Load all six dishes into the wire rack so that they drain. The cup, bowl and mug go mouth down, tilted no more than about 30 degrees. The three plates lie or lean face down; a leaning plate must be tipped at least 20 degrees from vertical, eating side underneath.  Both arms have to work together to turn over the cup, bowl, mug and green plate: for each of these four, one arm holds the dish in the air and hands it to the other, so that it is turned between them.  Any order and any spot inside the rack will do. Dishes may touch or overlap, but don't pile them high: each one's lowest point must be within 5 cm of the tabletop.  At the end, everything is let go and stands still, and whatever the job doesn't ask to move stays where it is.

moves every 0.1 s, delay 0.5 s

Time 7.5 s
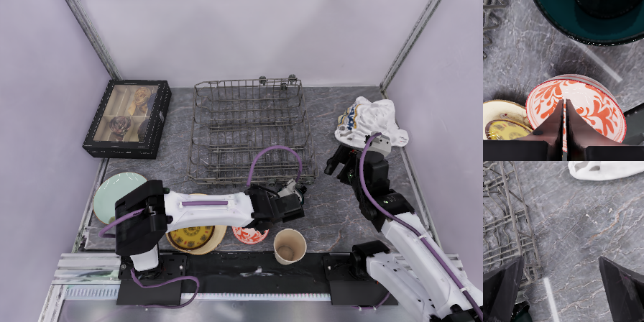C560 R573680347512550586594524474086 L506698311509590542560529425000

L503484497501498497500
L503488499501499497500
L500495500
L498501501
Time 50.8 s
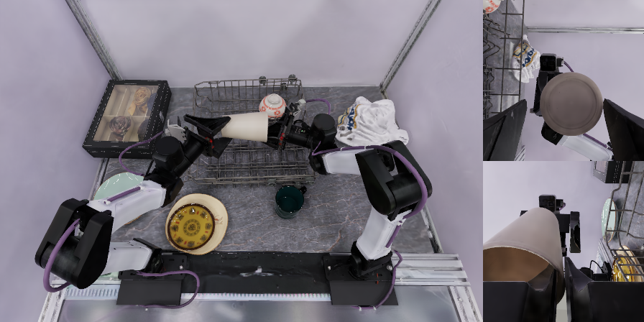C560 R504661364406497534497600500007 L485653364557503582502400502084

L499494503502498499500
L499494502502498499500
L499494502
L499495502
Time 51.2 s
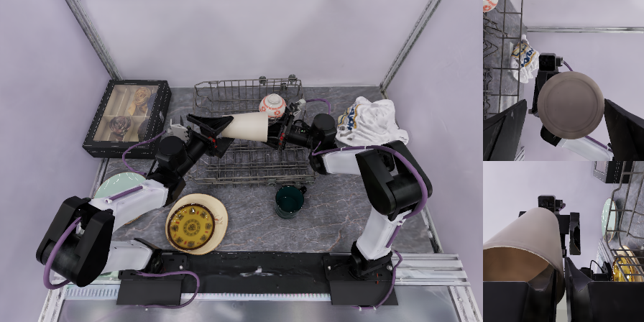C560 R504661364406497534497600500007 L487653364557503582502400502084

L500495501
L500497501
hold
hold
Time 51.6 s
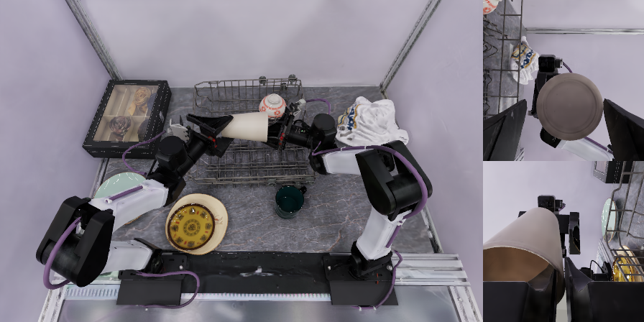C560 R504661364406497534497600500007 L487652365556502583502400502084

hold
hold
L500501499500501500460
L500501499500501500460
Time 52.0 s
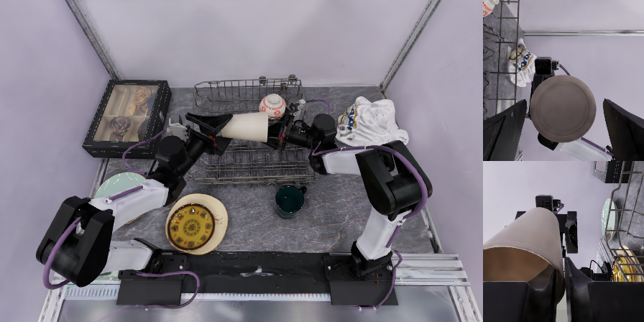C560 R504661364406497534497600500007 L487651365555500583501400500084

L500501499500501500460
L500500499500500500460
L500500499500500500460
L499500500500500500460
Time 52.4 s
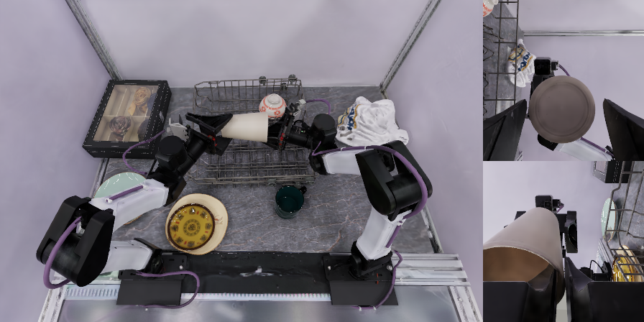C560 R504661364406497534497600500007 L487651365555500583501400500074

R500501501499500500525
R500501501499500500525
R500501501499500500522
hold
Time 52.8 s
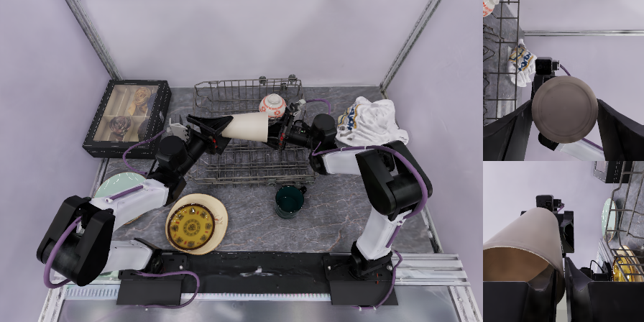C560 R504661364406497534497600500007 L487651365555501583501400500067

hold
hold
hold
R504500500 L498499499
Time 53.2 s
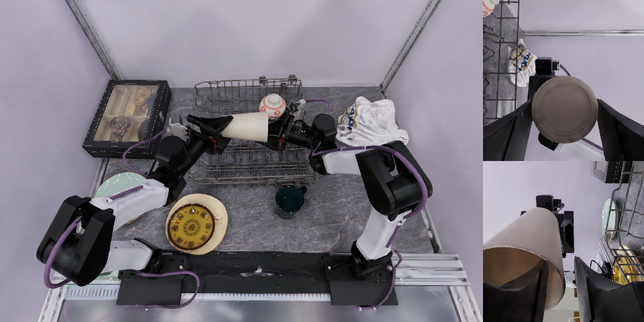C560 R504661364406497534497600500030 L487651365555501583501400500067

R508500500 L496498499
R517501499 L492497503501501502490
R526501497501500499500 L488495506501502504490
R527503491504498497500 L483492515503503509490
R523503485507495494500 L482487522505504514490
R510507477512492490500 L487485530507507520490
R501513471514490486500 L492492534507508524490
R494519467516490483500 L500506537505509528490
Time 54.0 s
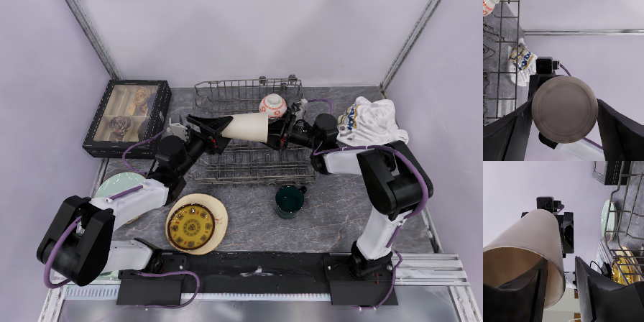C560 R506662365407498536497600500030 L486652365556501583502400501067

R492523467516489481500 L504515537503508530490
R489527465516489480505 L509519537503508531490
R488530465516488480505 L510518538504506531490
R492526474511491485500 L506515526503505523490
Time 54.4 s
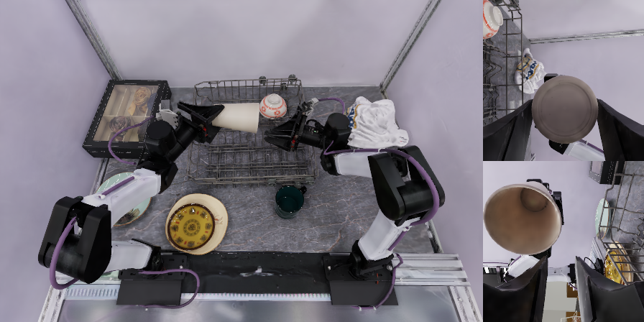C560 R513661361406500533503600509030 L479645375556503583515401493067

R494526475511491484500 L508517526503504523490
R496526476512492484500 L510517529504503524490
R496521480511493486500 L509512527504502520490
R496518478513492485500 L511511530506502521490
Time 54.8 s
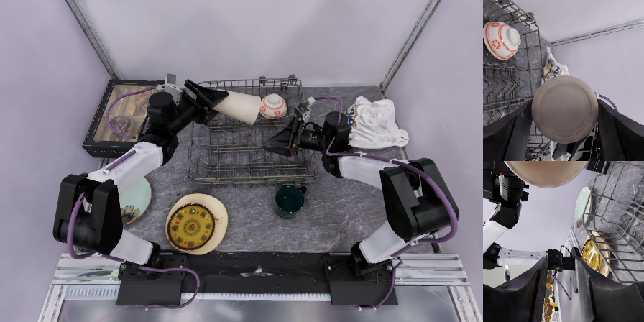C560 R510664353404510526517595527035 L482647389559514579539409487067

R497519478514492484500 L511512531506502523490
R498517482511493486500 L508508528505501520490
R499515481513492485500 L508509532506501522490
R500515482514491484500 L506512532506501524490
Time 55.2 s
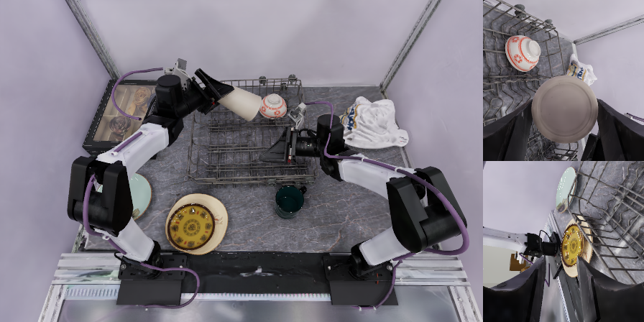C560 R508669346404520520527588539035 L484650399558522578556419481067

R501515479516489481505 L508513538508502527490
R502513477518487480505 L508515539508502529490
R506513478518486479500 L506521533506503531490
R509514478517486478500 L505523530506503532490
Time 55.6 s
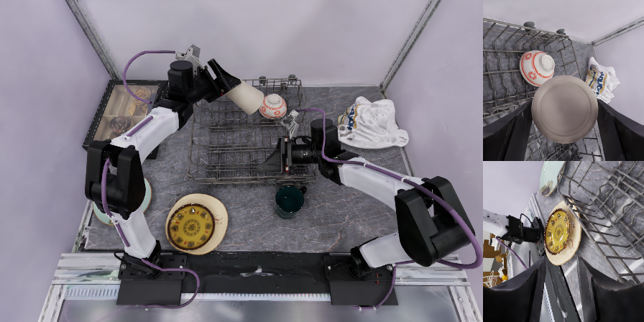C560 R508673339406530516534580550035 L487652407556528578568431476067

R513514479515485478500 L506528523504504532490
R515514479514485477500 L507532519503504533490
R518512479514484477500 L508538513501504532490
R519511479513483477500 L508541509500504531490
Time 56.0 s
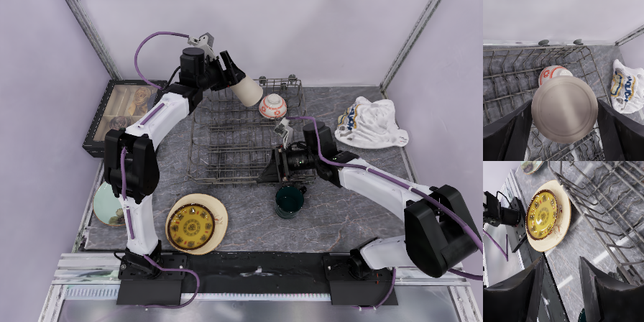C560 R507676333411543512540564566039 L491655421551532580581451469067

R521509479513483477500 L506543504499504527490
R523508481512483477500 L503542502499503523490
R525507481512482478500 L499537500499502517490
R526506482512482478500 L497531500500501511490
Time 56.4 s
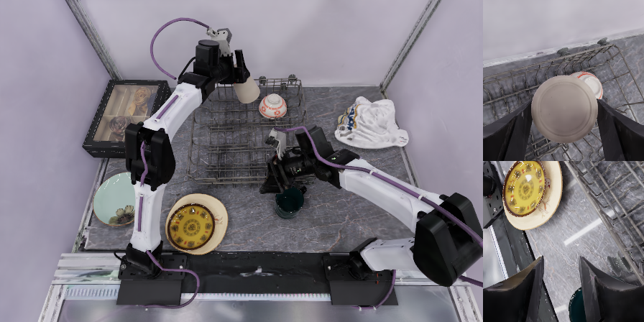C560 R510679327419559507541546579039 L495662429544540580590476463067

R527505482511481478500 L497524501501500507490
R527503483511481478500 L497522500501500505490
R528502484511480478500 L498517500501499503490
R529502484511480478500 L500511501502500502490
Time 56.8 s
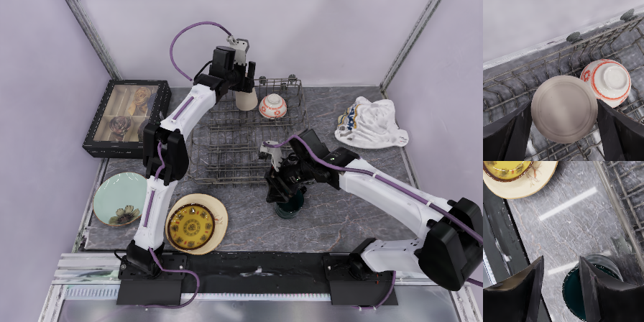C560 R514681322430571504536530589039 L498674430539550578591493459067

R527502485510481480500 L500506501502500502519
R526501487510483481500 L500505500501500502519
R521500491507487485500 L500505499500500502518
R517499494506490488500 L499506498
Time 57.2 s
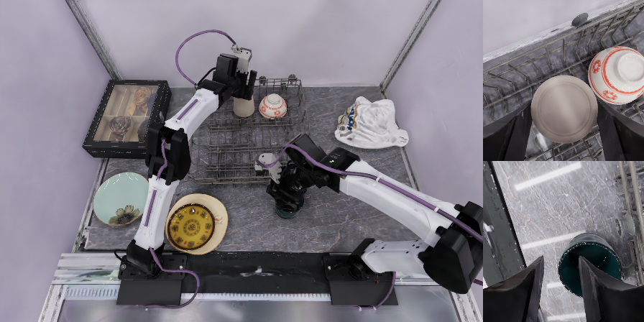C560 R521682317446584502522512597039 L497682430536553577591499458067

R512499497503493492500 L498503495
R508498497501495494500 L497498492
R505498497500497496500 L496492490
R503498497500498497500 L495487488
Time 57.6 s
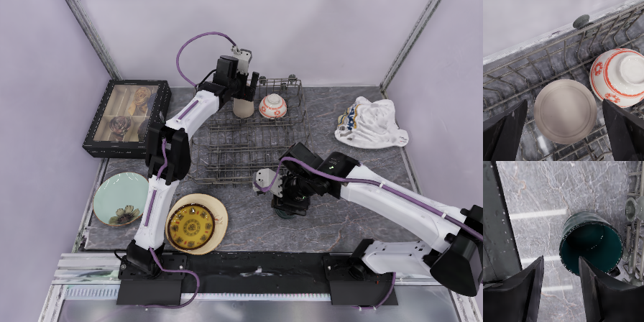C560 R527683313458591503508501600039 L497682431536551578591499458084

R502497497499498498500 L495479487
R501497497499498498500 L494475486
R501498498 L494474487
R501499498 L495477487
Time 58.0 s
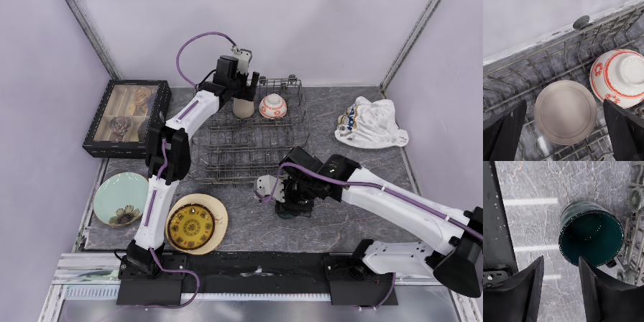C560 R530683312464593505503496600039 L497683431536552578591499458085

R501501498 L495482487
R501502499 L495485487
L495486486
L495487488
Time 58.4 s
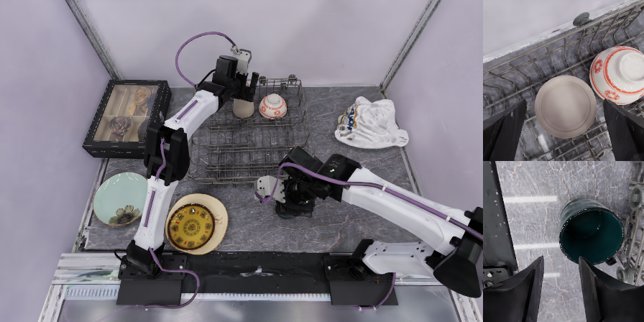C560 R530682312465593505502496600039 L496680430536551578591499458085

L495487489
L496489490
L496490490
L496489490
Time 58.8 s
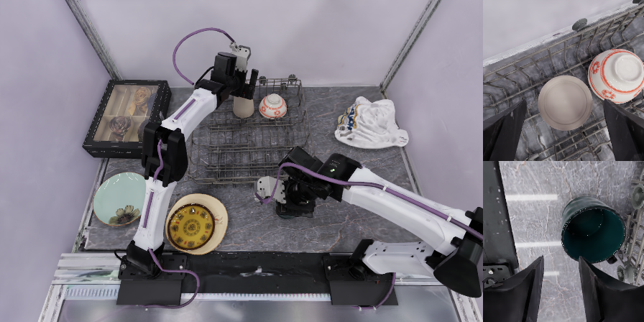C560 R531682312466594504501496600039 L496677429536551578591499458085

L496489490
L497489492
L499492495
L500499497
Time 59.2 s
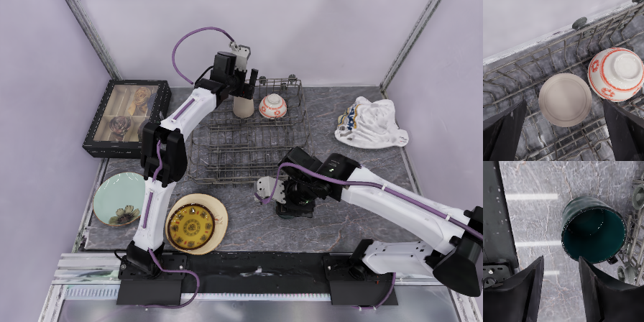C560 R531683312466594503501497600039 L496676428536551578591499458085

L500506499
L500507500
L500506501
L500505501
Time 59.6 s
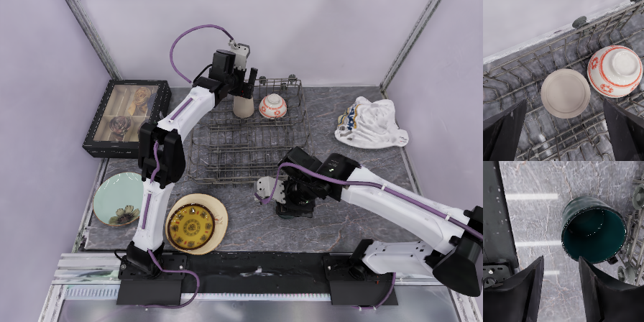C560 R531683312466594503501497600039 L495672426535551578591500458085

L500504501
L500504501
L500504502
L500504501
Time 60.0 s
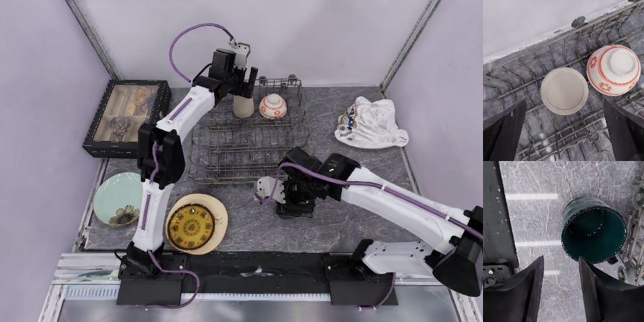C560 R531683312466594503501497600039 L495672426535552578591501458085

L500503501
R499505501 L500503501
R499510501 L500503502
R500522502 L500503502
R501533501 L500502502
R504542499498499498489 L501502501
R503542499499500499489 L500502501
R502537501500500500484 L501502501
R501532501500500501491 L501502501
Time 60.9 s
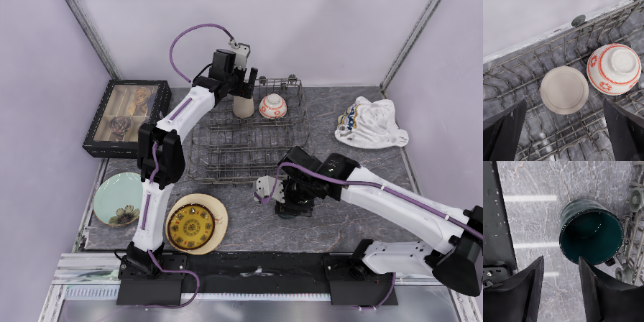C560 R529683313464593505501495600039 L495673426535552578591501458085

R501525501500500500494 L500502502
R501520500 L500502501
R503514499500500500479 L500502501
R504511497499500499479
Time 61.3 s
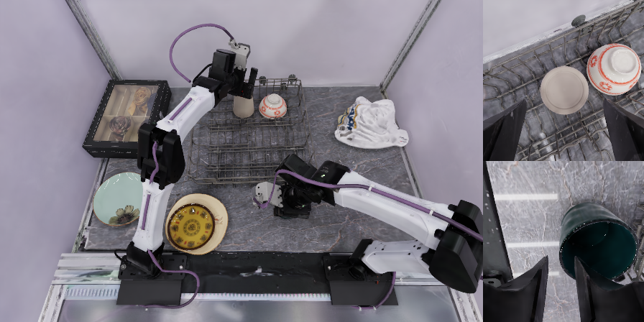C560 R530694312466594503500497600027 L495673426535552578591501458085

R506509496499500499488
R506508498500500499495
R506508498500500499495
R506508498500500498495
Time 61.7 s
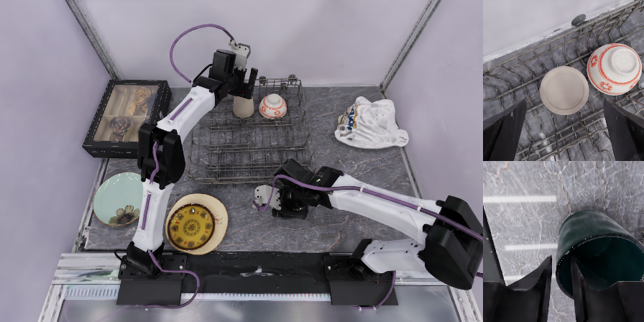C560 R529698313465594504500496600017 L495673426535553578591501458085

R506508498
R506508498
R506508498
R506508498
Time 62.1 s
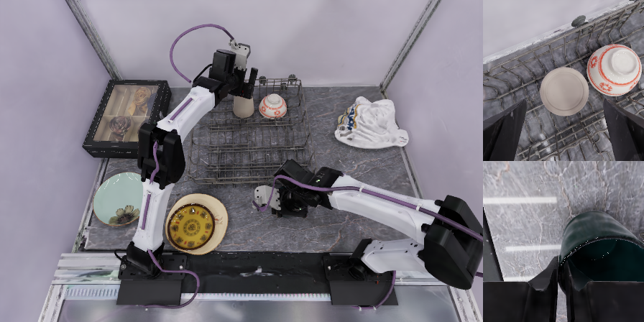C560 R529699313465593504500496600006 L495673426535552578591501458085

R506504495
R506501493
R506492488
R506483484
R506475479
R505467479
R502466485
R499467492502503502495
R498475496502503502495
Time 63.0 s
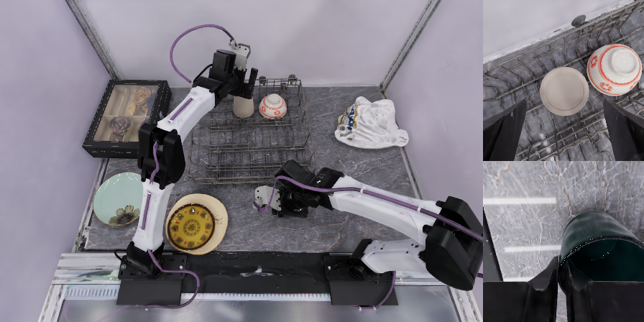C560 R530699312465594503499496600006 L495673426535552578591501458085

R499481499502503502495
R498484500502502502495
R497484501503502502495
R496484502503501503495
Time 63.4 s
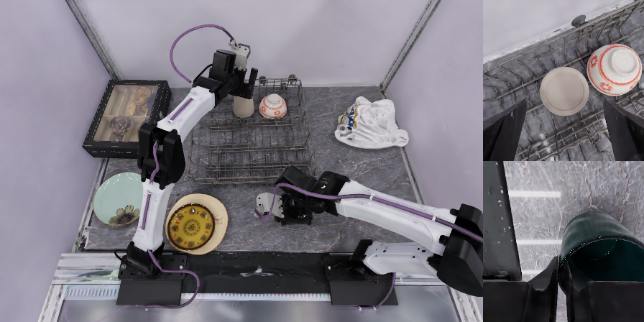C560 R531693306467594501498498600006 L495673426535552578591501458085

R496484503503501503495
R496485503503501503495
R497490502502501502495
R500497500
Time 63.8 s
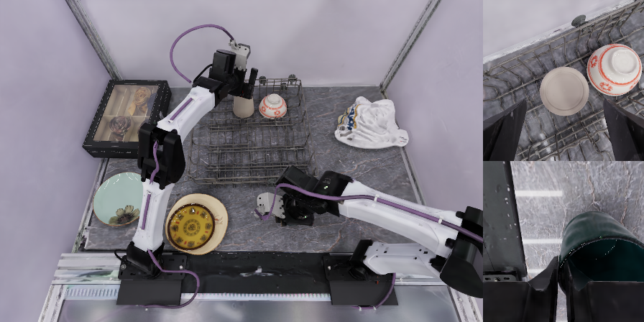C560 R532693305468595500499499600006 L495673426535552578591501458085

R501501499
R501502500
hold
hold
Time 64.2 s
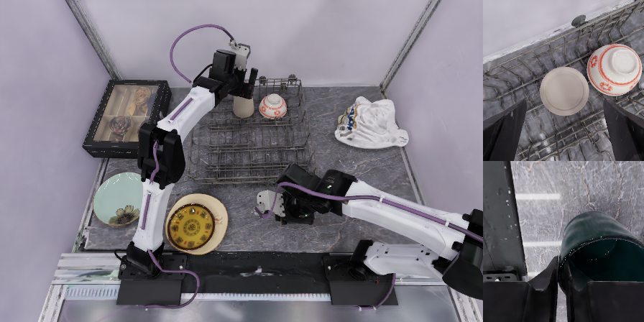C560 R531689305466594503500497600006 L495673426535552578591501458085

hold
hold
hold
hold
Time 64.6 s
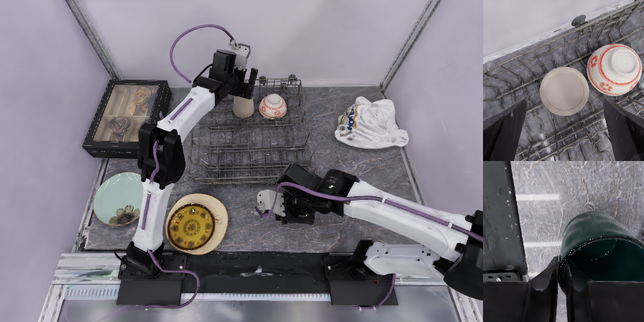C560 R531688305466594503501497600006 L495673426535552578591501458085

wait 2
R498499500499501501495
R496496499498503502495
R491490498494506505495
R487484497491510507495
R481476496487514511495
R479471494484517512495
R479470493481518513495
R479470493479519514495
R479471495478519514495
R478471496478519515495
R477470499478519515495
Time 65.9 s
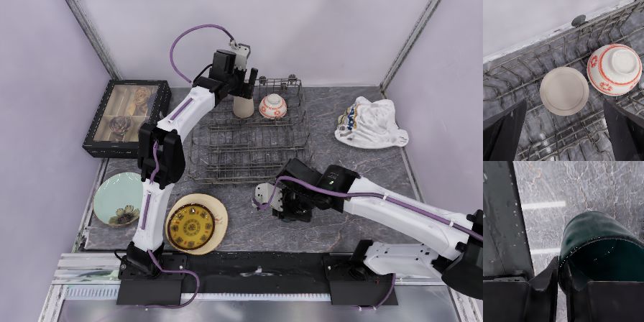C560 R526683306459591502511503599006 L495673426535552578591501458085

R475469501479518516495
R474468507479518518495 L499498498500500498500
R473467511480518519495 L497497496499500496500
R473467516481518520495 L492493492498500490500
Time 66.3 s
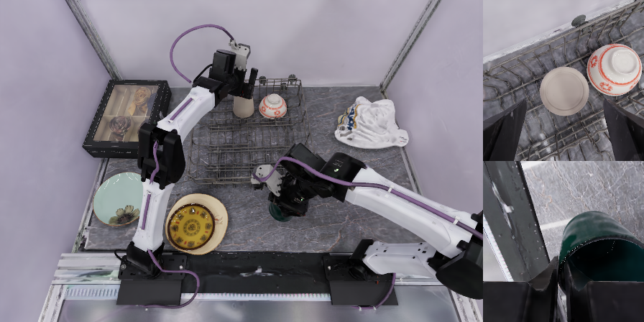C560 R521676307450586498527518595006 L495673426535552578591501458085

R472465519481518520495 L490481488498500484500
R471465523482517521495 L484466485498500477500
R472464526482517522495 L480448484500499472500
R473464529482516522495 L480440482502499468492
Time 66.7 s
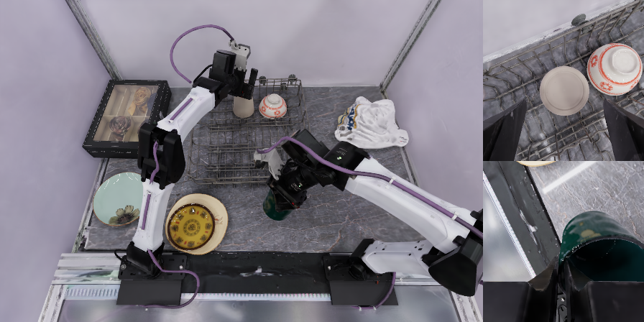C560 R517670309440580496542536583006 L495675425535553577591501458085

R474464531481516523495 L483442478501500467492
R476463533481515523495 L486450474500501466488
R477463534481514523495 L487456471499502466493
R479463535481513523495 L487460465499502467489
